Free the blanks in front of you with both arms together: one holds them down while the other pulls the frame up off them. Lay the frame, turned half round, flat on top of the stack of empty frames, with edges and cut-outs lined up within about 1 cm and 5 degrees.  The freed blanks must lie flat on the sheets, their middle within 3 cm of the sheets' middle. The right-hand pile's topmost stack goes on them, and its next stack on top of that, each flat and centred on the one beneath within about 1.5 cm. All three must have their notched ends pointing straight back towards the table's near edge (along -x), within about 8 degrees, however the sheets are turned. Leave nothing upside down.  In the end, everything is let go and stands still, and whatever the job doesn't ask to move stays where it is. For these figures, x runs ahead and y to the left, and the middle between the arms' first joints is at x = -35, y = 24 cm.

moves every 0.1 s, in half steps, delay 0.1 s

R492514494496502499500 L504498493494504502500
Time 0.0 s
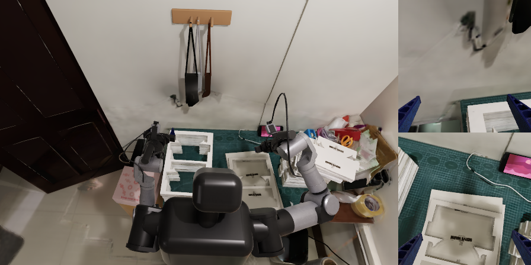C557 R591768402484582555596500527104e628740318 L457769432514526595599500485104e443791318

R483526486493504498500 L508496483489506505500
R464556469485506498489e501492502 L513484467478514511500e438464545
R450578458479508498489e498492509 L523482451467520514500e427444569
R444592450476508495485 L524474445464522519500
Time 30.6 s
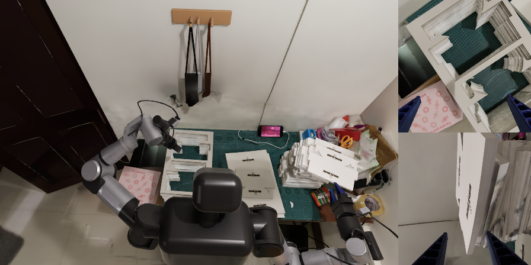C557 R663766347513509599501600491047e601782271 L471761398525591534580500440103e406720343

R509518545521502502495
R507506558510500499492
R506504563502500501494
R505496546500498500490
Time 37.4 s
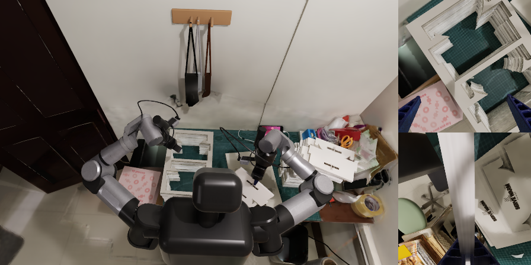C557 R577790356490594467541534585007e621729332 L471761398525591534580500440103e406720343

R536520525500456473494
R540518530500458473494
R541516532501458475494
R538514530501462477494
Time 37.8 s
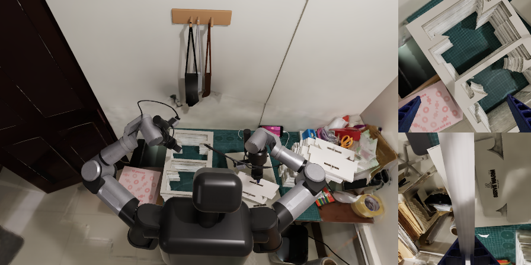C557 R585794362516594469517528594007e615724340 L471761398525591534580500440103e406720343

R535512527502468479494
R524506518502478485494
R516504512501486489494
R510500505500492494494e493482504
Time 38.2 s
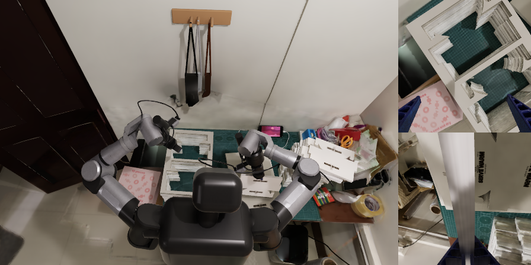C557 R589796366531592474504526597007e612722343 L471761398525591534580500440103e406720343

R505498503e494482502
R505496503
R505498503
R505498503
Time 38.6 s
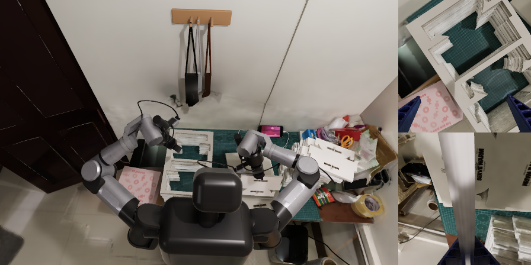C557 R589796366532591474503526597007e611720343 L471761398525591534580500440103e406720343

R505498503
R502500501
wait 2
R502508499
R500516500
R498526499
R498530499e493488504
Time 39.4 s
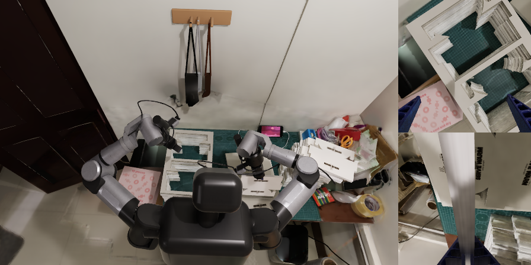C557 R590798366533591475503525597007e611720344 L471761398525591534580500440103e406720343

R499524498e493478504
R502514501
R502514527500500500514
R500518550
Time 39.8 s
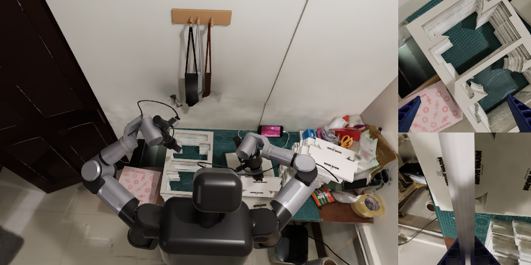C557 R590802368533591475503526597009e608719346 L471761398525591534580500440103e406720343

R501524560501502502506e464502527
R500528558e460502526
R504530557
R502534556
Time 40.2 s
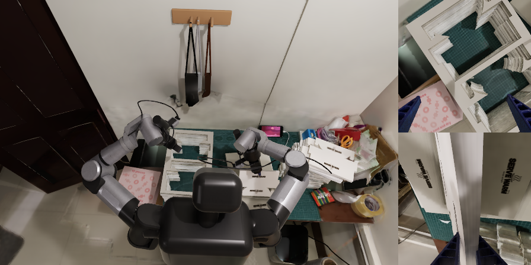C557 R590807380532591474502526596018e601721351 L471761398525591534580500440103e406720343

R503540551502502499506
R502546549502502499505
R502550543500500500505
R502552537
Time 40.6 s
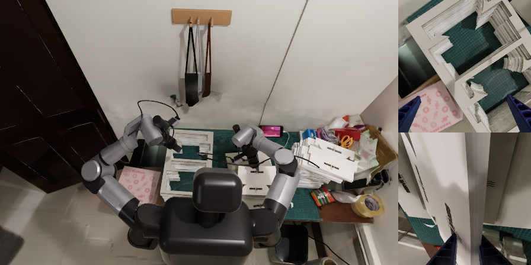C557 R591815390532591475502526597026e593727355 L471761398525591534580500440103e406720343

R502550527
R501550518
R501546510
R501544504
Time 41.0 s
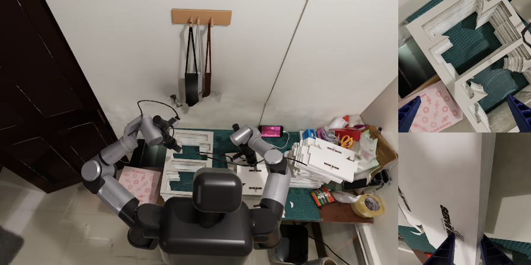C557 R591824395532591475502526597029e586734357 L471761398525591534580500440103e406720343

R502542499500502500504
R501544498
R501542498
R501540496
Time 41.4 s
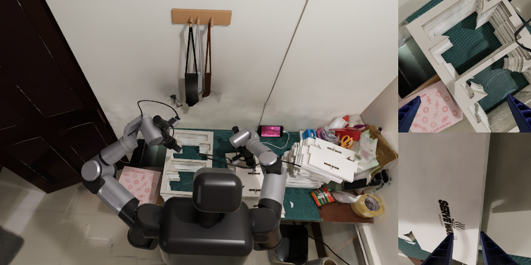C557 R591832395532591475503526597032e583739357 L471761398525591534580500440103e406720343

R501526496
R499512498
R500504500
R499504498
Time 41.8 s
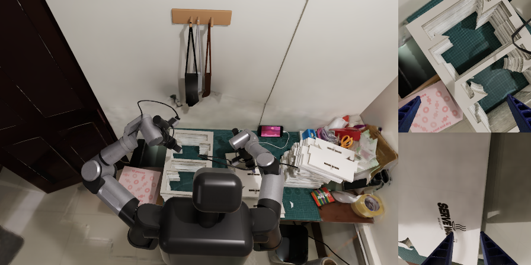C557 R591835395532591474504526597032e582742357 L471761398525591534580500440103e406720343

R499504498
hold
hold
R500498500500500500510
R501496502500500500510
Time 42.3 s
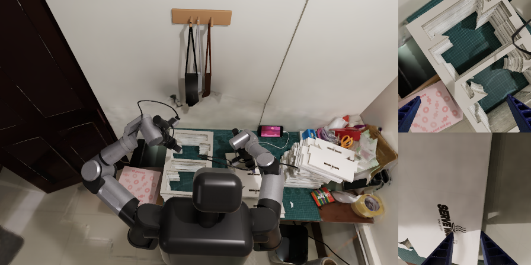C557 R591835395532591474503526597036e582741357 L471761398525591534580500440103e406720343

R495484506500500500506
R490472509
R481444508
R478424504
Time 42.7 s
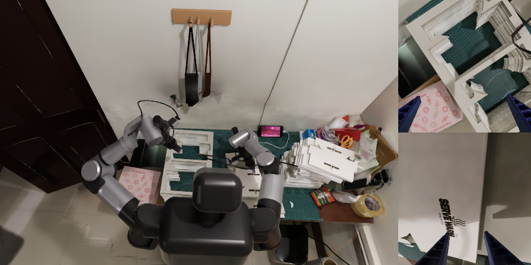C557 R590831395533591474504526596042e582739357 L471761398525591534580500440103e406720343

R484398488
R489382468
R492388465
R489402468
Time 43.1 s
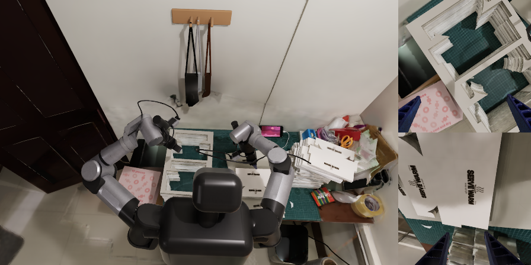C557 R588808391532591474504526597042e591725356 L471761398525591534580500440103e406720343

R493432477
R496456487
R498480492e501474496
R498492499e498480499
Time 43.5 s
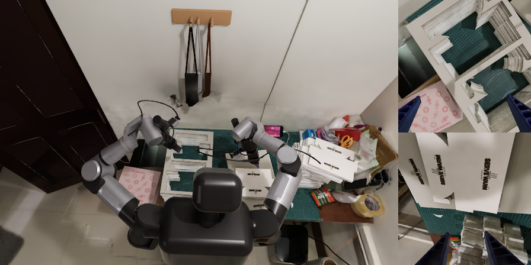C557 R587798387532591474504526596042e595718354 L471761398525591534580500440103e406720343

hold
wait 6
Re502500499
R494502500501500502500e504502499
R487504500502502506500e506508498
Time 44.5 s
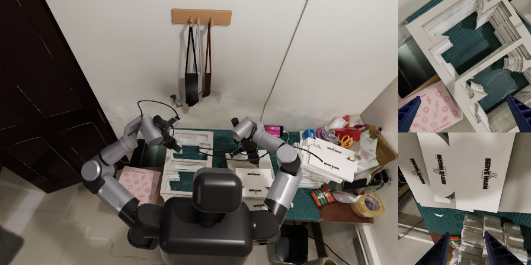C557 R587798387532591475503526597042e595716354 L471761398525591534580500440103e406720343

R484508501502504508500e510512497
R479510500505506509500e512516497
R475510499505506511500e515520495
R471510500505508515500e517524493
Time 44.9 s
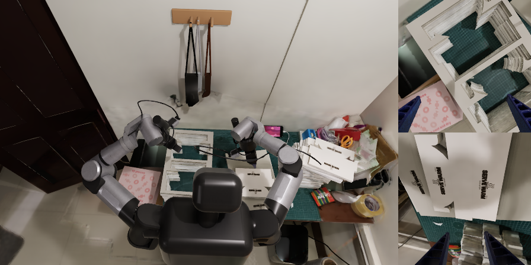C557 R581799388525594477504523597042e597719353 L471761398525591534580500440103e406720343

R470510503505510515500e517526493
R470506505507514517500e520528490
R468504505509516518500e523530487
R471500508510518520500e527532484
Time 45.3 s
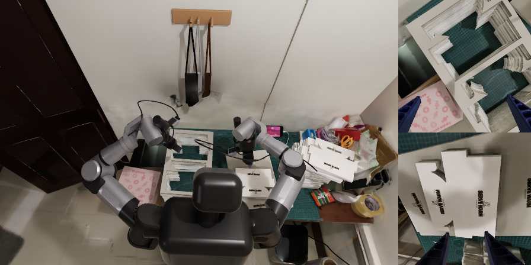C557 R574801389511597480510518598042e600725351 L471761398525591534580500440103e406720343

R474496512510518520500e527534484
R482490516512522519500e527534479
R489486518513526521500e531534476
R497480520514530521500e533534471
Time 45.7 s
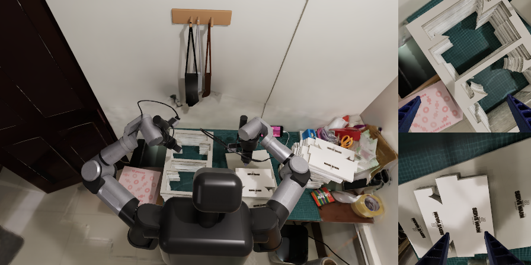C557 R569799392493599489523512597042e606732348 L471761398525591534580500440103e406720343

R509476522514534521500e535534469
R520472525514536521500e534534465
R535470527516538518500e535532463
R547466526518540518500e534530459
